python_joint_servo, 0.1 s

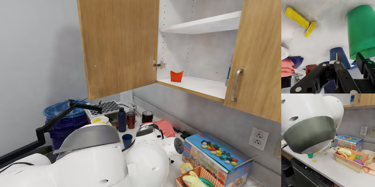R joints -50 60 65 -119 -3 141 -87, 517 278 87, -22 75 -63, -97 -14 18, 30. Camera 248 -382 700, 36 88 -30, 93 -37 0
arm.servo_j([-0.864, 1.048, 1.131, -2.076, -0.048, 2.456, -1.520])
arm.gripper.move(0.030)

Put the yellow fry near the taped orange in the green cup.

arm.servo_j([-0.892, 0.999, 1.180, -2.046, -0.064, 2.356, -1.519])
